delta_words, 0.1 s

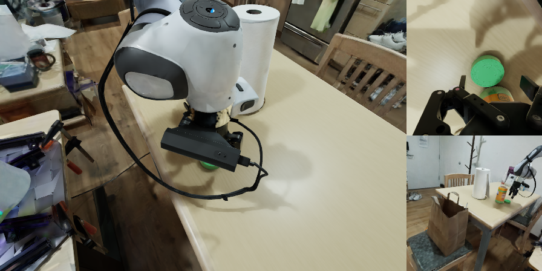R 21 424 300, 4 99 14, -94 -1 34, 88. Camera 487, 0 77 64, 100 -1 0

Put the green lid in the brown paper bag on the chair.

R right 6 down 2 away 1 tipaway 1 tipright 1
